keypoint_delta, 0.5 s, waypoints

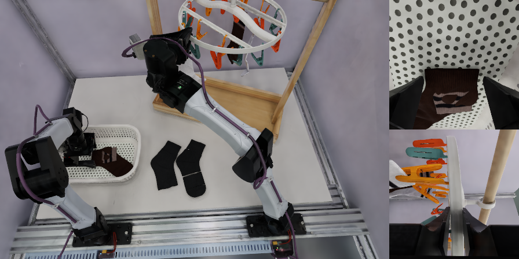R -31 425 587, 20 -5 98, -4 -100 -4, 17. L -440 864 406, -24 97 -3, -18 -1 98, 85. Camera 888, -2 85 52, 100 2 0

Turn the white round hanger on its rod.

R499499500497495500498504500 L500500500500500504501500496
